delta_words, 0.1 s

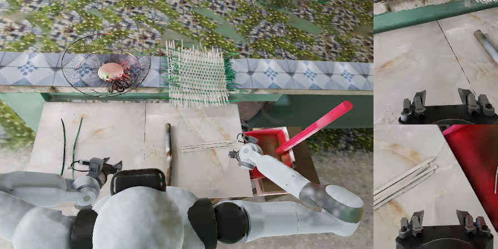R 381 1140 398, 9 96 28, 92 2 -38, 62. L -229 1047 335, 13 77 63, 98 0 -20, 60. Camera 1217, 9 89 46, 99 -10 0

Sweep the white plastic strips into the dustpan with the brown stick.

R left 40 near 7 tipaway 1 ccw 3 open 1 L right 0 tipaway 0 open 1
